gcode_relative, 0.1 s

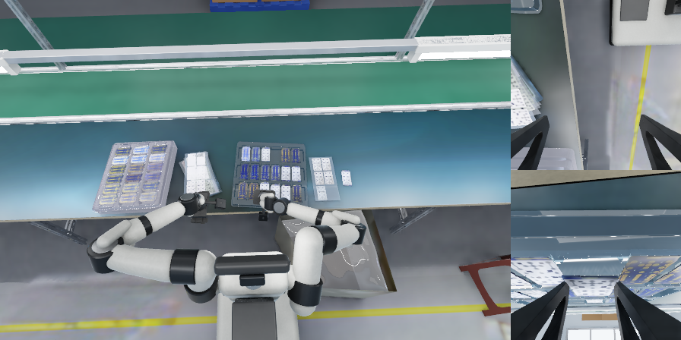R 425 -58 38, 57 -4 -82, 9 100 1, 43. L 300 215 153, -1 -2 -100, -100 1 1, 89. Camera -114 -9 1264, 48 -1 -87, -3 -100 -1

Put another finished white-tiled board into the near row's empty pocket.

T1 G91 G1 X0.0 Y-0.2 Z-2.0 A0.0 B0.0 C0.0 S38.5
